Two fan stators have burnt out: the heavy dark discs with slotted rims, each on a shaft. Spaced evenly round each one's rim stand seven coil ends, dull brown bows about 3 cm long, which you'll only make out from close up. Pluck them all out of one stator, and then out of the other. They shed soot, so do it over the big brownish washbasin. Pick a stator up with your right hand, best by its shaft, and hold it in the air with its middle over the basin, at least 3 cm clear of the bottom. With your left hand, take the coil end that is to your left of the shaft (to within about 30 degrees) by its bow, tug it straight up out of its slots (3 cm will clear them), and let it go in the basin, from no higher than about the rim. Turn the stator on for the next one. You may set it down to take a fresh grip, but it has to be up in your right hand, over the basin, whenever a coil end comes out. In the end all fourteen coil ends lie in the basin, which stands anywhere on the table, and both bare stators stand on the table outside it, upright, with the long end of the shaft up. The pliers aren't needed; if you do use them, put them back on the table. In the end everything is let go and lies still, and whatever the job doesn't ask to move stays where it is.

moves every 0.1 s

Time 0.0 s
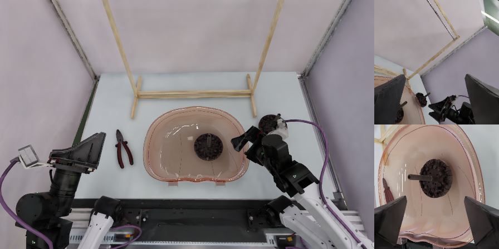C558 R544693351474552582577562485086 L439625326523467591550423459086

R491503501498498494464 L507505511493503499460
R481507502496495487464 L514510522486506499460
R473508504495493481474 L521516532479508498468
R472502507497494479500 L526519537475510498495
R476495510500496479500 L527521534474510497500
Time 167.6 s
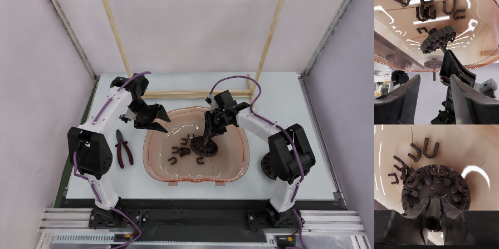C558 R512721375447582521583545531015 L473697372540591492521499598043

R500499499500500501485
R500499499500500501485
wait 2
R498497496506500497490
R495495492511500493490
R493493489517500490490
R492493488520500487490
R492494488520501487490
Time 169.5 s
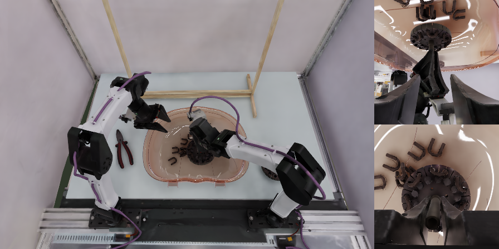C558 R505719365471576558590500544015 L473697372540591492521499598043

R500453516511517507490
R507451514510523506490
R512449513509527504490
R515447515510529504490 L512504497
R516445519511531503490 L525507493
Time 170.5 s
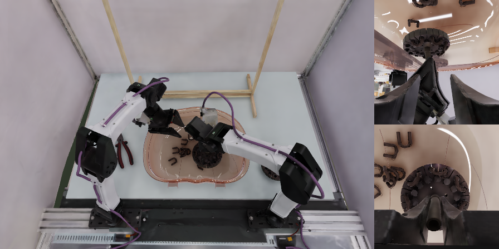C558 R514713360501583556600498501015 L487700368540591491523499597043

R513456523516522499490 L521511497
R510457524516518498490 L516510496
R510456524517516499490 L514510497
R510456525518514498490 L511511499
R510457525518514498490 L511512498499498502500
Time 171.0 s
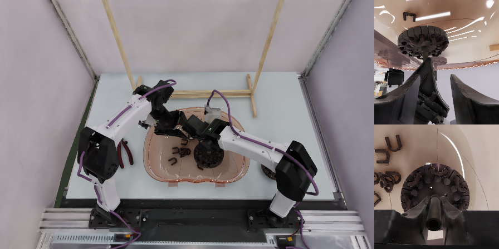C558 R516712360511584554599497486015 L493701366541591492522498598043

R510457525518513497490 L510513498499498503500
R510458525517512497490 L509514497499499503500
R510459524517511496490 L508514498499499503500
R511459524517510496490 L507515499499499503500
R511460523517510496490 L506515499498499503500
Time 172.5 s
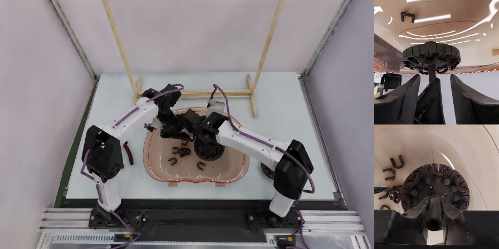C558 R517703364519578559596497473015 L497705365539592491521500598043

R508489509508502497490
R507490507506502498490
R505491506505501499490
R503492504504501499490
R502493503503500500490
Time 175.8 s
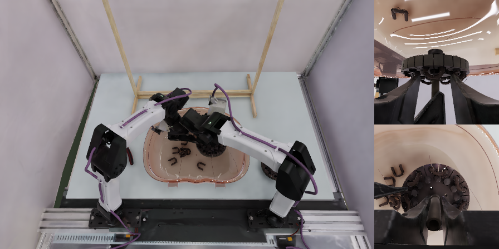C558 R518700366521574564596497472015 L504709365541591493521498598043

R499502499 L497511497
L497511497498500502500
L497510497
L498507499
L499503500
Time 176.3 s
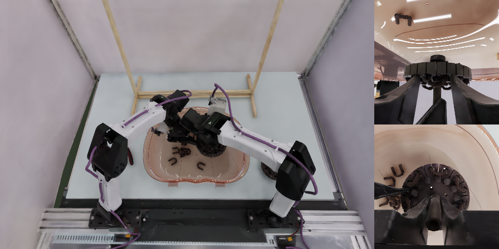C558 R518700366521574564596497472015 L503712364540591491521501598043

hold
hold
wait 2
L500500500500500501460
L500500500500500501460
L500500499500500501470
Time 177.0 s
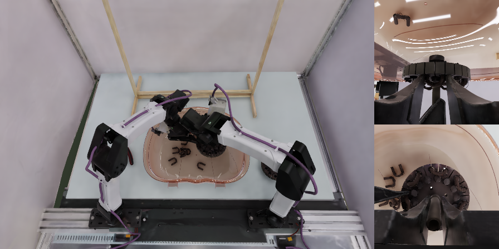C558 R518700366521574564596497472015 L504712364540591491521500598031

L500500500500500500471
L500500500500500500471
R500504500 L500491499
R500507500 L499484499
R500507500 L500483499
R501509499 L500478499
R502511498 L502475498
R503513498 L503472497499501497490
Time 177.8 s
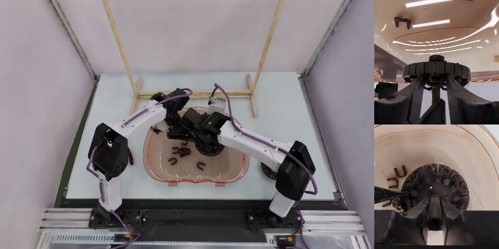C558 R517700367520573565596499472015 L502711365535593492520500598030

R504514497 L504471496499501496490
R505514496498500498490 L506468495499501494490
R506514495497500497490 L507466495500501493490
R507514495497500497490 L508464494499501492490
R508514494497500496490 L509461494499501491490
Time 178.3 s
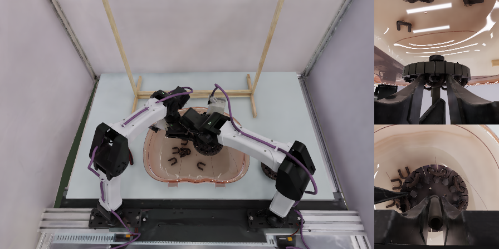C558 R516700368519573566596502471015 L500710366531595493520501598030

R508514494496500496490 L511462493499502490490
R509513493496500496490 L512462492499502489490
R510512493496500495490 L512461492499502488490
R509510492496500495490 L513460491499501487490
R509508492496500494490 L513459491499501487490
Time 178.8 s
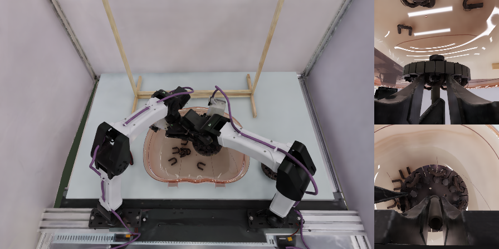C558 R516702368518572567596503471015 L500711366528596492520502598030

R509507493496499494490 L513458492499501487490
R509507493496499494490 L513459492499501487490
R509507494496499494490 L513461492500501487490
R501497499 L504486494500500494490
R488484509505500506490 L497515497496500502490
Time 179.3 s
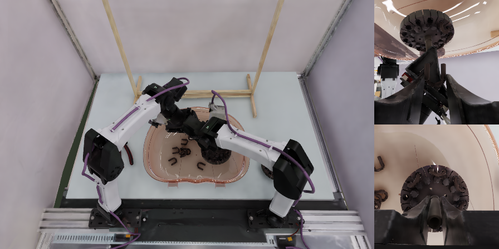C558 R523708362528576559595487472015 L504694364544590495521495598030

R482481514508501510490 L498528500495500505490
R483481513507501510490 L497527502496500506490
R486482512507501509490 L497525504498500506490
R489487509505501507490 L497518504499500505490
R494492504503501505490 L497508504502500503490
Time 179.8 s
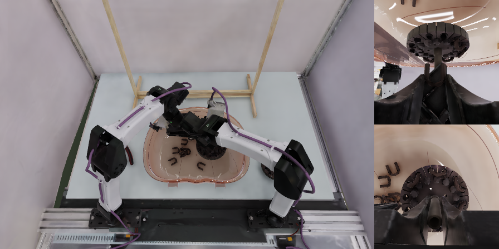C558 R518705366522574563596495472015 L504700363540591489521503598030

R498496501 L498501504503500501490
R500497499 L499499503503500501490
R501497499 L500497503
R501497499 L500497502
R501497499 L501496501
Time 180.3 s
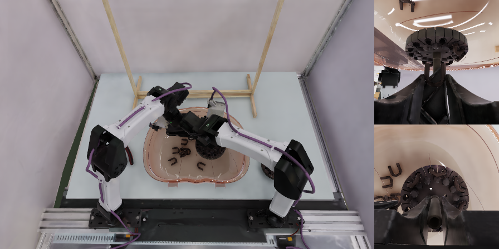C558 R518704366522574563596496471015 L503702364538592490521502598030

R501498499 L501496501
R501498499 L501496500
R501498499 L502496500
R501498499 L501496500
R501498499 L501496500
L501496501
L501496501
L501496501
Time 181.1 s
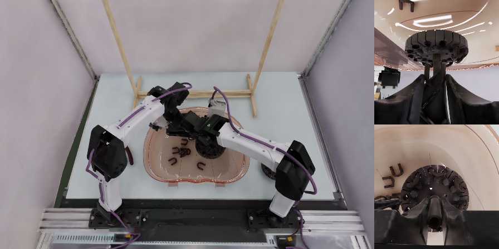C558 R518703366521574564596497471015 L503701364538592491521501598030

R500502500 L501497500
R500502500 L500497500
R500502500
R500502500
R500502500
R500502500
R500502500
R499502500500494499490 L486503503501500504490
R498501500500488499490 L471508506502500508490
R496501500500483499490 L459512509503500512490
R495501499500480501490 L454522510503500513490
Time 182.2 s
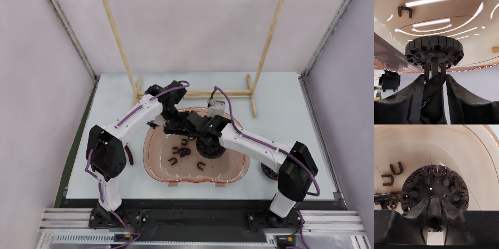C558 R519703366518574565598496478015 L499701366535594494521499598030

R493501499500479501490 L453533507501500513490
R490501500500478501490 L457543503500501512490
R488502501500481502490 L469537502500501509490
R485502502501478503490 L481523503502501506490
R483501502501474504490 L490511504503501503490
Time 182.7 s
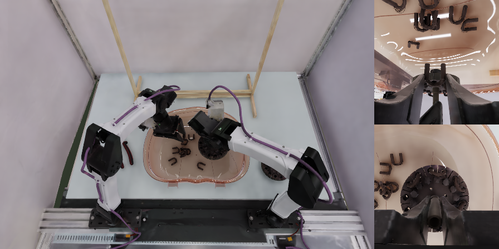C558 R519703365506575566600493498015 L487711367525597493521501598030

R481500502501469504490 L493507502502501502490
R479498502501466505490 L493507500
R476497503502464506490 L492507498499500503514
R473496503503463507490 L492507498499500503514
R471495503503464508490 L502501495499500500513
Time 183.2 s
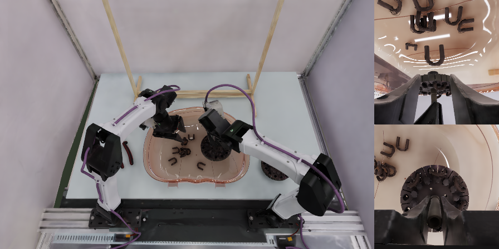C558 R520703363488578561596492528015 L487712368524597495522500598043

R469494503504466509490 L510495493498500498500
R468493504504469510490 L517490492498500497500
R469493504504475510490 L516490493498499496500
R470492505504481511490 L518488493498499496500
R471492505505486511490 L518487494498498495500
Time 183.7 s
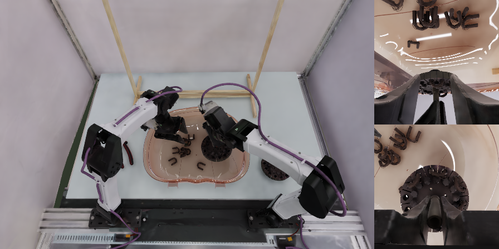C558 R519704363477580555588492548015 L489711366525597494523500597043

R472492505505488512490 L517487495498498495500
R472492506505490512490 L517486495498498495500
R472492506505490512490 L517486496498498495500
R473491506505492512490 L516486496498498496500
R476490507505493511490 L516487495498498496500
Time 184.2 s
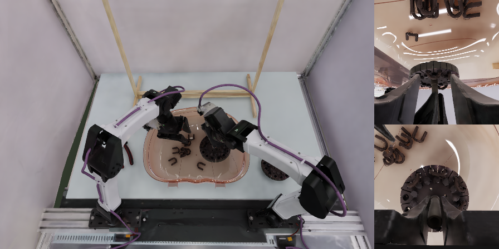C558 R517705362472579554585494553015 L493709366528596494523500597043

R479489507505495511490 L514489495498498496500
R482488508505497509490 L511491495497498497500
R486489507504498508490 L509491497498498497500
R490490507504499506490 L508492497498498498500
R493492506503500504490 L508492497498498498500
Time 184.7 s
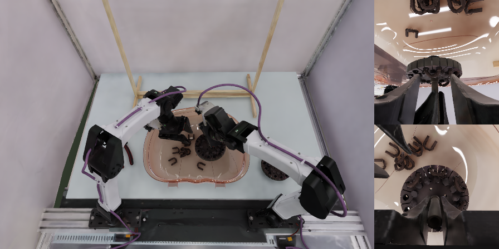C558 R513703363464576554583499556015 L494709365529595493522500597043

R496494504502501502490 L508492497498498498500
R498496503 L508492498498498498500
R499497502 L506493498499498498500
R499497503 L504497498
R499497503 L501500498
